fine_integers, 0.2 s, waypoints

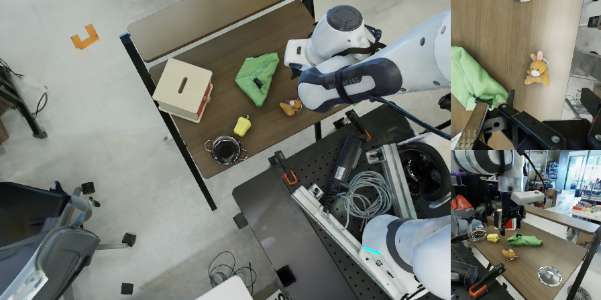R 489 -6 146, 0 0 -100, -100 -10 0, 89. Camera 240 385 1043, 20 -11 -97, -46 -89 0
48879,-582,14599,-23227,21114,-3,8897

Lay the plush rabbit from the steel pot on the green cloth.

done
